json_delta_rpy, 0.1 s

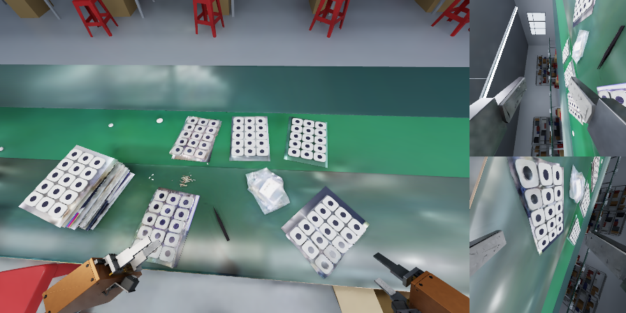R 550 -500 98, 68 37 -64, 56 30 77, 84. L 583 42 185, 67 -74 -2, -1 1 -100, 45. Base. Camera 559 -167 626, 50 5 -86, 4 -100 -4

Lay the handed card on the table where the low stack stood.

{"right": {"position": {"x": -4.4, "y": -2.5, "z": 0.2}, "rotation": {"roll": 0.1, "pitch": 0.6, "yaw": -0.2}}}
